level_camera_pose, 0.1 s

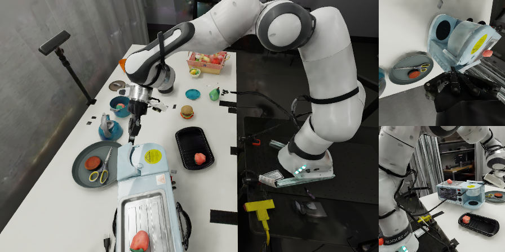R -230 611 416, -21 67 -71, 44 -59 -68, 0. Camera 823, 0 78 63, 100 0 0
R442653354479567429544441432000

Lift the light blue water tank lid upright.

R442649351483567428543439433000
